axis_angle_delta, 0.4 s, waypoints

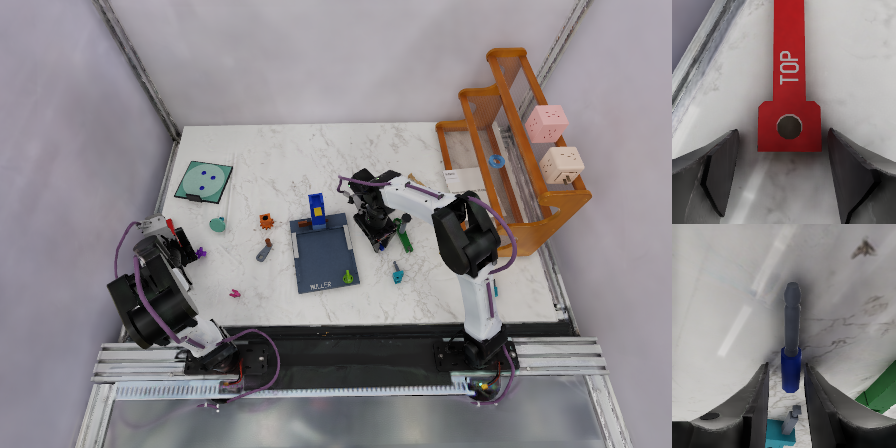R 304 -88 13, 3 3 -100, 51 -86 -2, 24. L 290 489 19, 77 37 -52, 43 -90 0, 63. Camera -167 28 953, 50 0 -87, -1 -100 -1

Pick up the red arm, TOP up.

right gripper: 2.5
left position: 0.7 0.0 -0.3; rotation: -0.25 -0.93 0.26 0.3; gripper: 6.3
